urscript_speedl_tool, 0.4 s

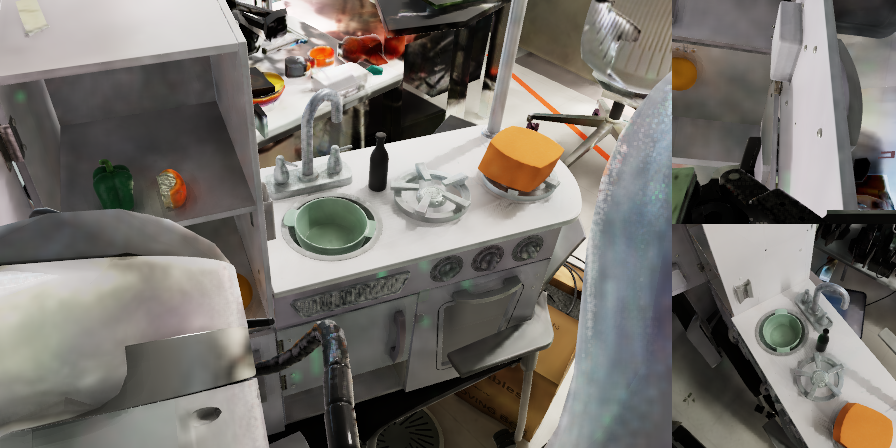R -240 400 247, -29 80 52, -87 1 -50, 88. Camera 737, 0 67 74, 100 0 0

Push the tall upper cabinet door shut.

speedl(in_tool([-0.047, -0.023, 0.035, 0.00, 0.00, 0.00]), a=5)
rq_move(0)
